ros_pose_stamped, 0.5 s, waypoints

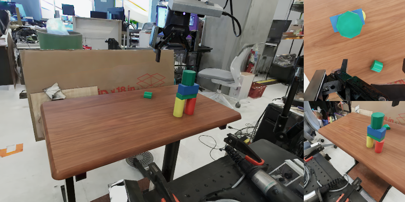R 581 -43 156, 3 1 -100, 26 97 2, 83. Camera 112 310 273, 78 -49 -40, -50 -86 9
pose: {position: {x: 0.5812, y: -0.0432, z: 0.1565}, orientation: {x: 0.131, y: 0.991, z: 0.007, w: 0.016}}
gripper: {position: 0.0832}

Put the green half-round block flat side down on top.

pose: {position: {x: 0.6655, y: -0.0305, z: 0.0777}, orientation: {x: 0.280, y: 0.960, z: -0.001, w: 0.000}}
gripper: {position: 0.0836}
